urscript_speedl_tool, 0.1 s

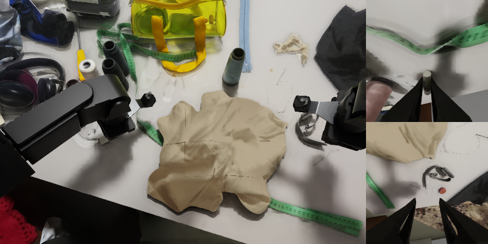R 319 529 182, 14 99 6, 36 -11 93, 49. L -184 615 212, -21 97 -12, 52 0 -85, 16. Camera 632, -1 93 36, 100 1 0

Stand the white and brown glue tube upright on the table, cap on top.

speedl(in_tool([0.000, 0.000, 0.000, 0.00, 0.00, 0.00]), a=5) # right
rq_move(126) # right
speedl(in_tool([0.008, 0.015, 0.001, -0.02, 0.01, 0.04]), a=5) # left
rq_move(237) # left
